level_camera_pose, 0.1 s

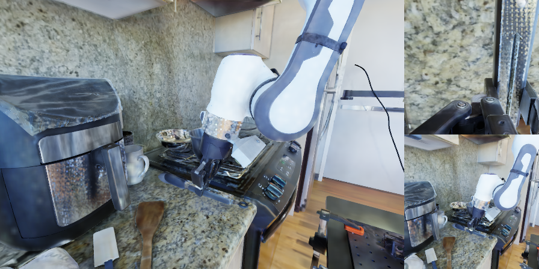R 3 268 437, -23 97 12, -52 -1 -85, 23. Camera 334, 0 25 97, 100 -1 0
R501567359477597512448499415023

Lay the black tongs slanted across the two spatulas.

R507565350473596505481500402000
